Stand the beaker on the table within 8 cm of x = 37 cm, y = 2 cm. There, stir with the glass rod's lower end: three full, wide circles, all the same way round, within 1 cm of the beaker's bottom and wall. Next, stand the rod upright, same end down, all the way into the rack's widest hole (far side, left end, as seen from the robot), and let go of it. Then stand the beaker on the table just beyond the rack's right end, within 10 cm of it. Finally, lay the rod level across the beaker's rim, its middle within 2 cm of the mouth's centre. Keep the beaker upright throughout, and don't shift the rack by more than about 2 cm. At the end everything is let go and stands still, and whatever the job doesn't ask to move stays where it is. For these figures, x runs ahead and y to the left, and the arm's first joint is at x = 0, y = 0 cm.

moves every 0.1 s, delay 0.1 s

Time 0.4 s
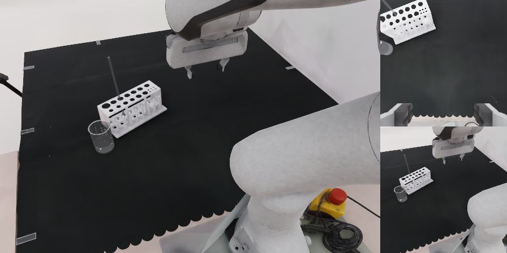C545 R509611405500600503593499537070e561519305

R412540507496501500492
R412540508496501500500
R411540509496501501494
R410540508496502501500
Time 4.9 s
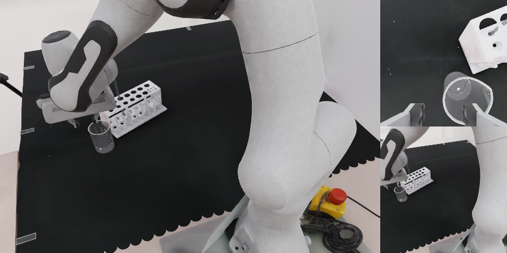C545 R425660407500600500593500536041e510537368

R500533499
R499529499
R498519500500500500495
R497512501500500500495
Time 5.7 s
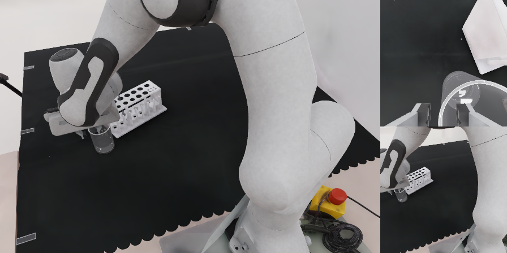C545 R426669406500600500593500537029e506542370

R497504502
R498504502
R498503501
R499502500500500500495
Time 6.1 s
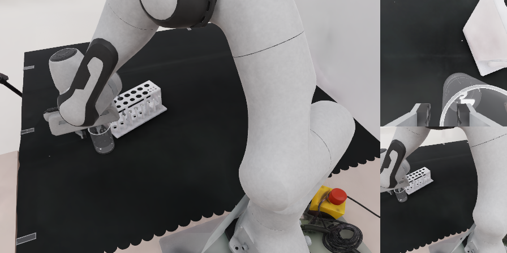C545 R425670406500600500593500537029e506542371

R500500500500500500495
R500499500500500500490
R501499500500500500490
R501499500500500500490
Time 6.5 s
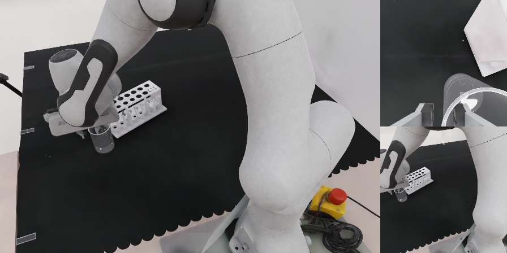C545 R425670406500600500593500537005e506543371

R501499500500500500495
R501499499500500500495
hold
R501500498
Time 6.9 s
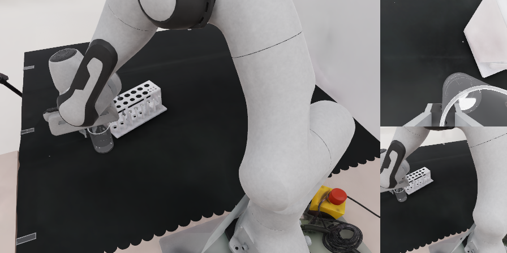C545 R425670407500600500593500537004e506542371

R501500498
R501500498500500500505
R501500498
R501500498
R501500498
R502500498
R502500498
R502500499
R502500499
R502488498
R502476498
R519472495
R536469493
R556472497
R570476504
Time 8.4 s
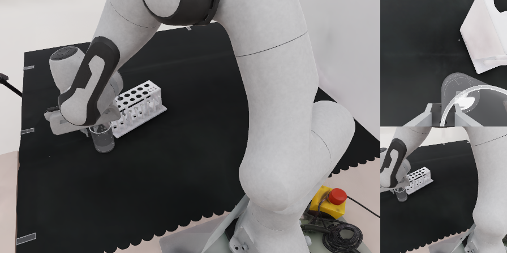C545 R430667405501600501593498537004e509538369

R577481510
R580484513
R578485514
R576485513
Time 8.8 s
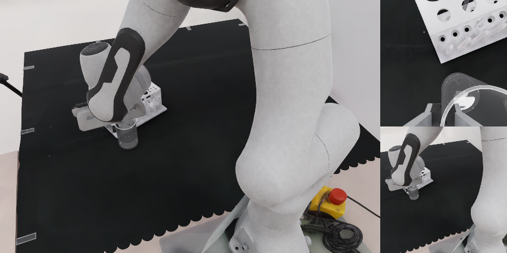C545 R452666409502600501593498536004e519531367

R574485513
R574485513
R574486513
R574486514
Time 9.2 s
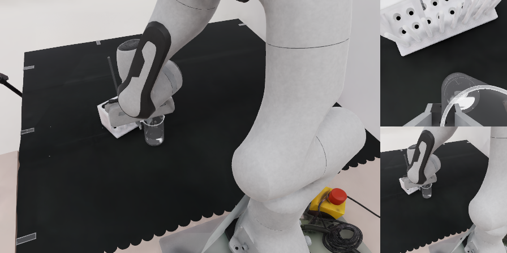C545 R473665413502600500593499536004e528526365

R572487514
R569487514
R561492513
R554496511
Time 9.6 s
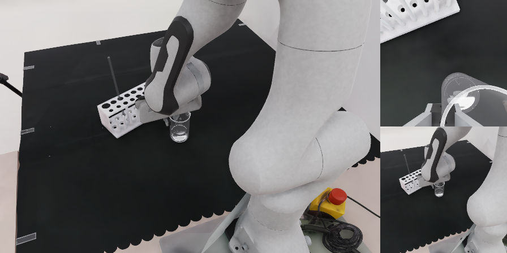C545 R494665417501600499593499536004e535524364

R535504508
R520510505
R508512504
R502514505
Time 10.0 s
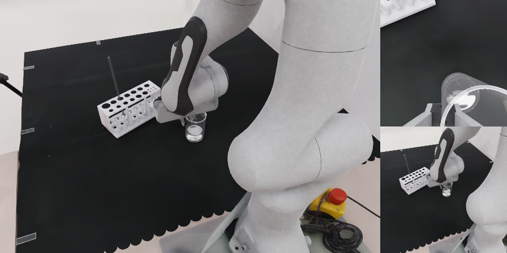C545 R503667417501600500594499535004e537523364

R500512506
R499508507
R499505508
R499502509
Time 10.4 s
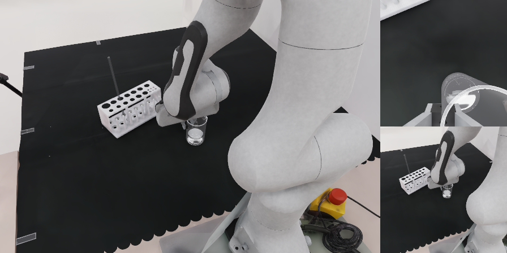C545 R503670417500600500594500535004e537524366

R499501509
R499501509
R499502509
R499502508
R499502505
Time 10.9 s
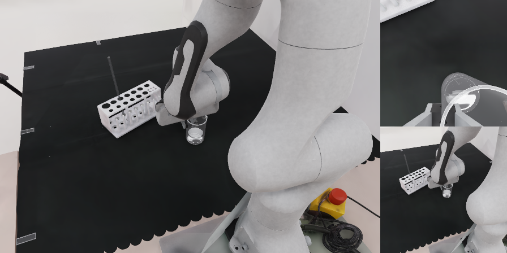C545 R503670418500600500593500536004e537525367

R499502502
hold
hold
hold
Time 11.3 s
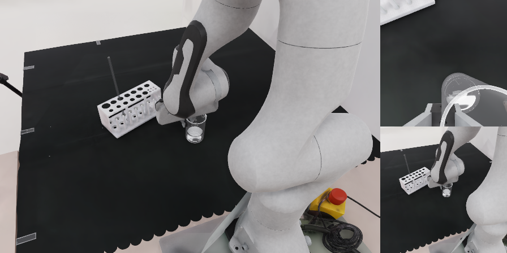C545 R503670419500600501593500537004e537525368

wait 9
R501501499499500500536
R501501499499500500536
R500500500499500500526
R500497502
R499495503
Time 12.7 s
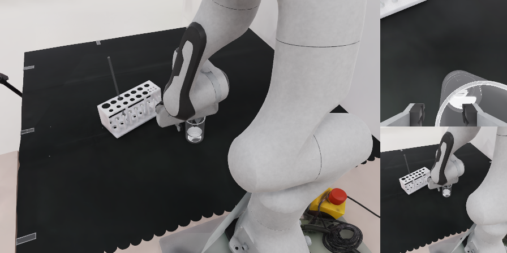C545 R503671418500600499593500537041e536526368

R499494503
R500495502
R501496501
R501496500
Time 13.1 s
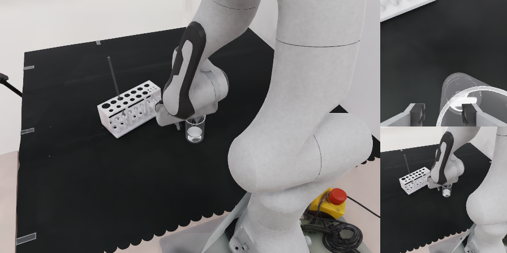C545 R503671419500600500593500537040e536526368

R501482499
R500468498
R496443501500502499500
R494423503500503499500
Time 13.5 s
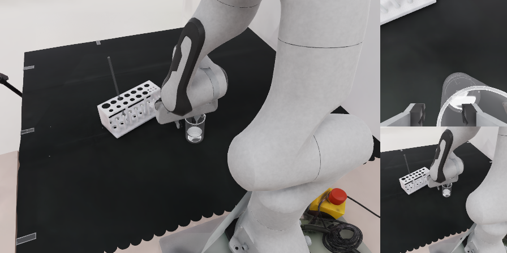C545 R502667419500600497593501536040e538523363

R479416510497509498500
R466416516494514497500
R450431524490519497500
R438447531488524496500
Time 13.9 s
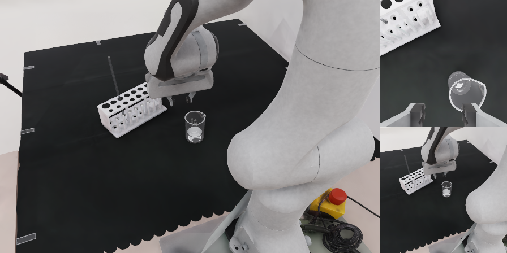C545 R494642424502600492596501527040e540518351

R429462536485527496500
R424473539483528496500
R420481543482529497500
R419485546481529496500
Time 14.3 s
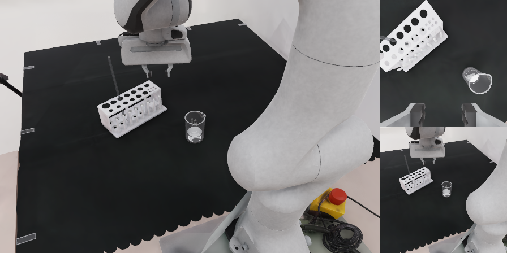C545 R475626432501597478600499501040e536521357

R419487548482527496500
R420487548484525496500
R424492546487520496500
R429495542490516496500
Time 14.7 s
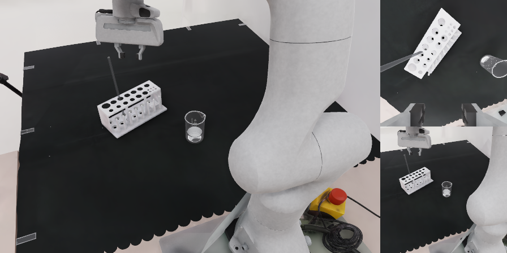C545 R453618443496593463597496478040e528532374

R441502535493511496500
R452506529496508496500
R468508520498506496500
R481509513499504496500
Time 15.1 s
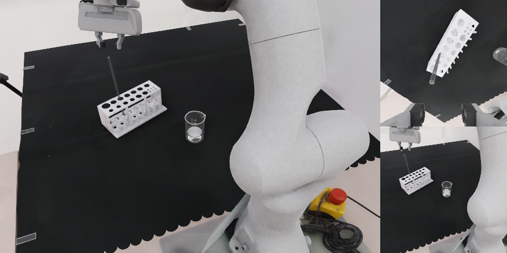C545 R439617451493590457596494471040e521544385

R490507508500504496500
R494506504501503496500
R495505503502503496500
R495506501502503496500
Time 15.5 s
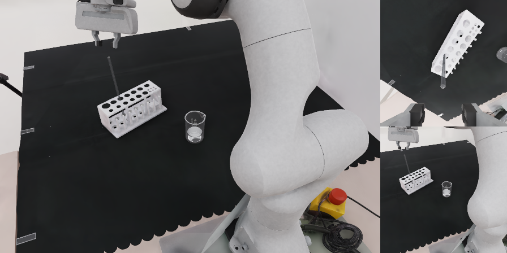C545 R438617453493590456595493470040e518548387

R495506501501502496500
R496506501501501497500
R498504502
R501502502
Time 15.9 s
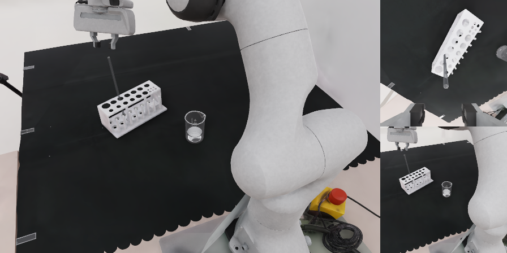C545 R436619452494590457594491469040e517549387

R503500502
R504499502
R503499501
R502499500
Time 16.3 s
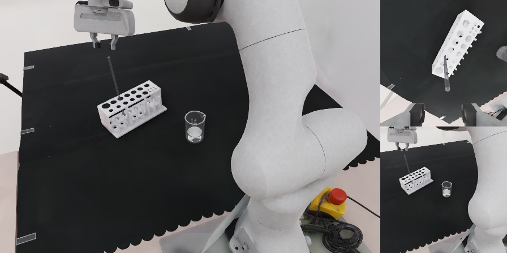C545 R436619453495590457594490468040e516550387

hold
hold
hold
hold
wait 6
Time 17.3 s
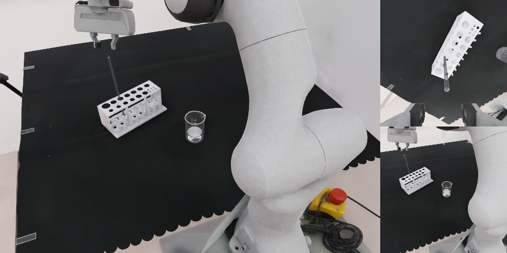C545 R436619453495590457594490469040e516550387

hold
hold
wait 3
R502511496
R504522492502500500500
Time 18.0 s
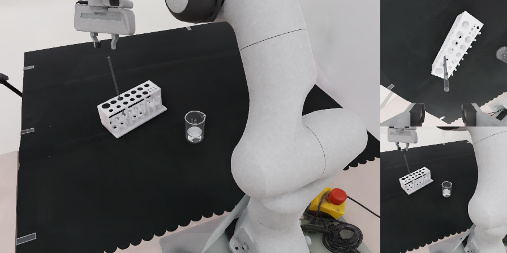C545 R436619453495590457594490469040e517550387

R505531492
R505535493
R505532495
R505527498
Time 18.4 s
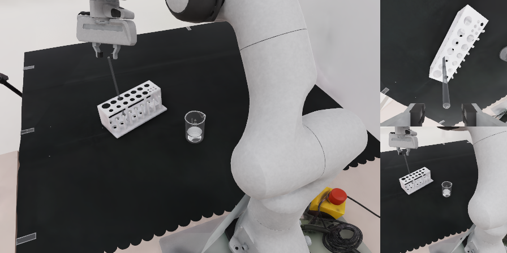C545 R437629451496590457594489469040e517550387

R504517500
R503509502
R502503503
R501501504
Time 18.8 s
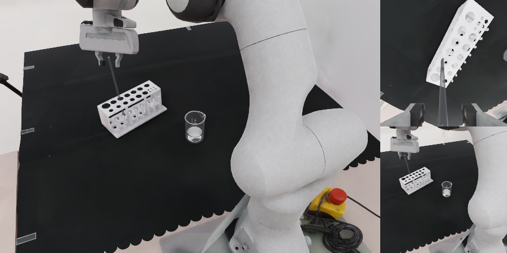C545 R438633450496590457594489469040e517549387

R501500504
R501500503
R502500501
hold
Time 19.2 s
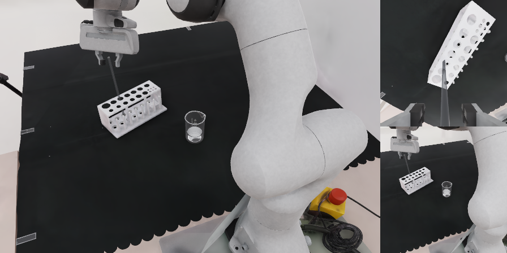C545 R438633451495591459594491469040e517549387

hold
hold
hold
hold
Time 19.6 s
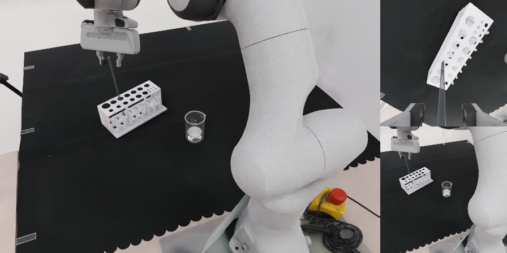C545 R439633451495591459594491469040e517548387

hold
hold
hold
hold
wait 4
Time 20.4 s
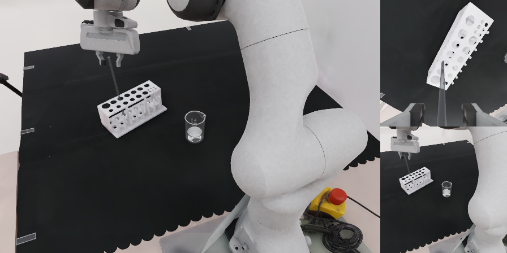C545 R439633450495591459595491469040e517548387

hold
R499500501500500501491
R499500501500500501491
R499500500499500501483
R499500500499500500483
R499500500499500500486
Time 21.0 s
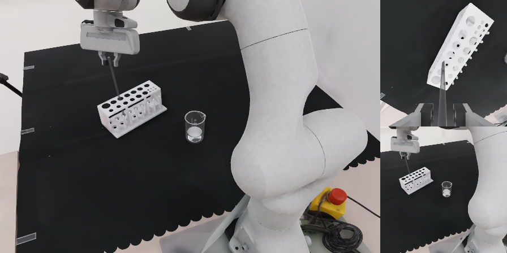C545 R438633451495591459595491469008e517548387

R499500500499500500493
R499500500499500500495
R500500500499500500495
R503493496500500501493
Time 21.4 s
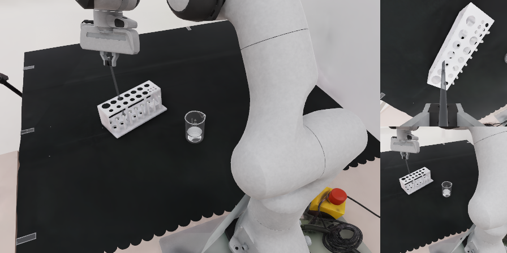C545 R438633451495591459595491469008e517548386

R507486493501500502493
R511472489503500503493
R515460486505500504493
R518448485506501505493
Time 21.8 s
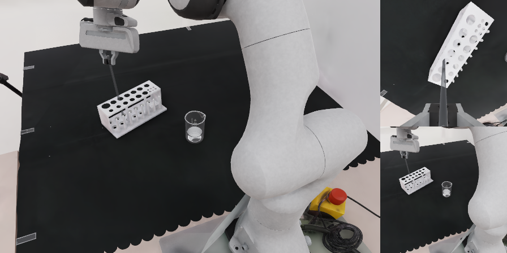C545 R438629450493591460595494469008e519545384

R519441484506501504493
R517434486505500503493
R513431488503500502493
R527437484501492500493
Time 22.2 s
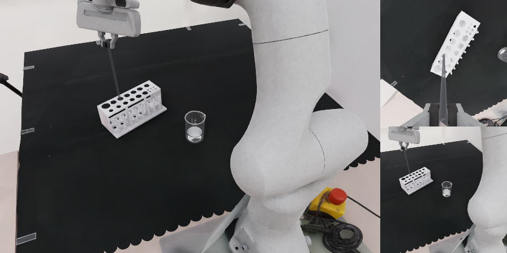C545 R441610447489593465595500468008e524535377

R542444480500485500493
R563464475499475500493
R579482471499469499493
R590498465500465498493
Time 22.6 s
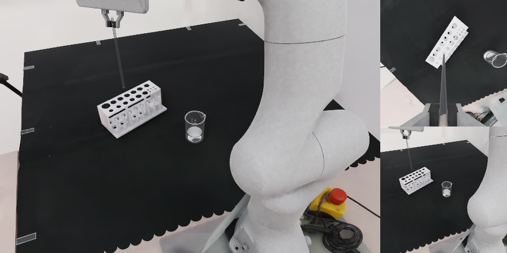C545 R453595443494592462599502489008e530528369

R595507462501464497493
R590509462503466496493
R584507462503468496493
R569505468504474496493
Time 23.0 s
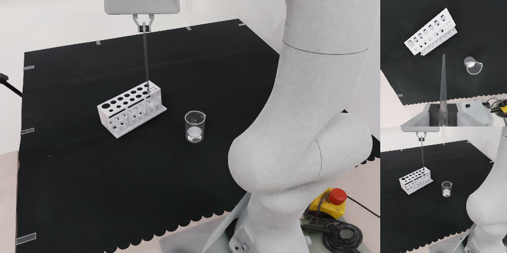C545 R477597435506592461597504524008e537521358

R556503474504479496493
R537503483504487496493
R523503491504493497493
R514503497504496497493
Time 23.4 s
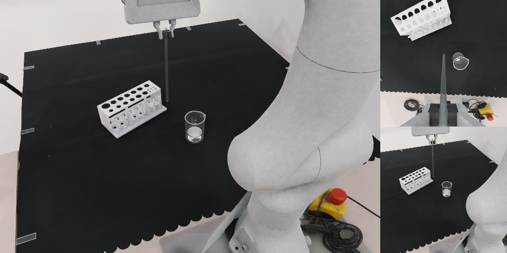C545 R489596428512592462592504539008e541517349

R511503500504497497493
R510503501504498496493
R510503502504498496493
R509502500504499497493
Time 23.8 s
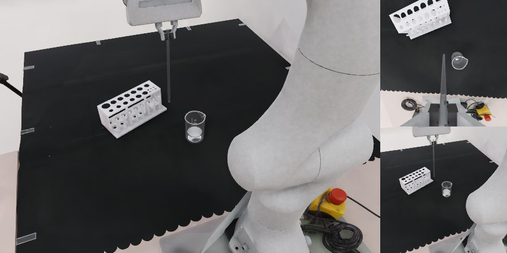C545 R490597429514592464591503541008e541517348

R506500499503499498493
R503499498
R501498498
hold
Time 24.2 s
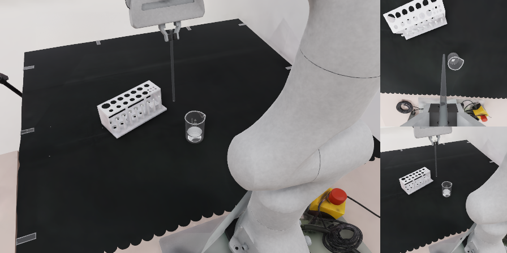C545 R492597428515593466591500541008e542517347

hold
R499501502
R499501502
R499501502
R499501502
R499501501
R499501501
R499501501
R499501501
R499501501
R499501501
R499501501
R499501501
R499501501
R512502496
R525503491
R543509484
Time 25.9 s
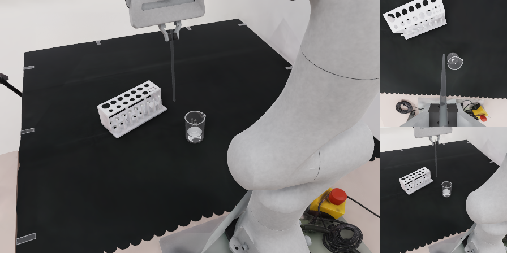C545 R493598428516593466591500541008e542516345

R557512477
R552525477501500501493
R541537477
R524549482
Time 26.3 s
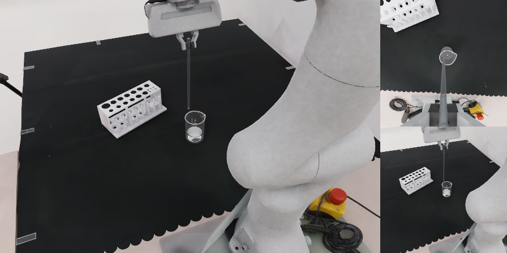C545 R506605425515592464591501541008e544516342

R512557486
R507554490
R504550494
R501539498
